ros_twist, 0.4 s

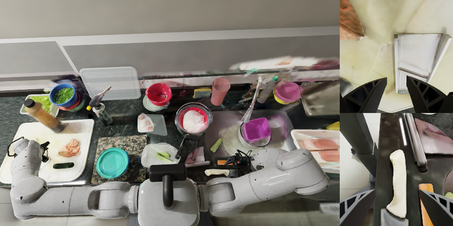R 171 -340 75, 2 58 -82, 100 -2 1, 63. L 302 768 78, 28 38 -88, -79 61 2, 39. Camera -86 -5 1136, 52 -1 -85, -2 -100 0

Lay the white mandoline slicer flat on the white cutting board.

right_twist: {linear: {x: 0.000, y: 0.000, z: 0.000}, angular: {x: 0.00, y: 0.00, z: 0.00}}
right_gripper: {position: 0.064}
left_twist: {linear: {x: -0.002, y: -0.002, z: 0.013}, angular: {x: -0.01, y: 0.01, z: 0.00}}
left_gripper: {position: 0.040}
